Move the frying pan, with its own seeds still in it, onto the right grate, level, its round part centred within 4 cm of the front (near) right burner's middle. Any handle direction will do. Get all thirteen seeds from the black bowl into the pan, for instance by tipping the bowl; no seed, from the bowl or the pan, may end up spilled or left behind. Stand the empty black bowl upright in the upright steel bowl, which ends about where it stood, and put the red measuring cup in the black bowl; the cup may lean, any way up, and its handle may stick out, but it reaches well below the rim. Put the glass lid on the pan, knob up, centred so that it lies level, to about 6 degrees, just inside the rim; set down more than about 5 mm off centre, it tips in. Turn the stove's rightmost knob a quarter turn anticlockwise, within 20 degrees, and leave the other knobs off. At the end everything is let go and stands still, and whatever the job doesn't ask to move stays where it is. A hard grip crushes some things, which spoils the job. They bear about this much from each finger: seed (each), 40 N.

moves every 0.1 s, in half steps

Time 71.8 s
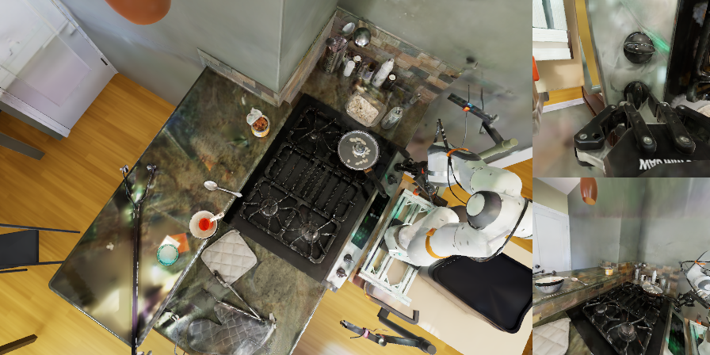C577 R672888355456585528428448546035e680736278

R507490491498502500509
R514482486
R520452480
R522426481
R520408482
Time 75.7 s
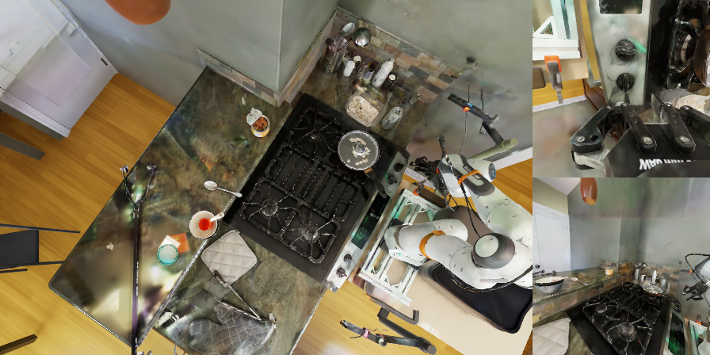C577 R678868351456585528429448547040e680738246

done
